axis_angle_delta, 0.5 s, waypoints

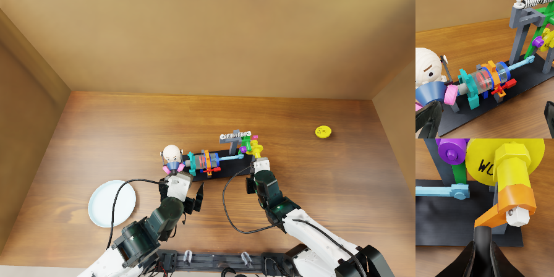R 312 -133 94, 78 12 -62, 15 -99 0, 15. L 226 109 224, 85 -31 -42, -33 -94 2, 92. Camera 12 40 895, 49 1 -87, 3 -100 0

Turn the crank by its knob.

right position: 0.0 1.5 2.0; rotation: 0.81 0.32 0.49 0.7; gripper: 0.8
left position: 0.0 0.0 -0.1; rotation: -0.38 0.67 -0.64 0.1; gripper: 9.2
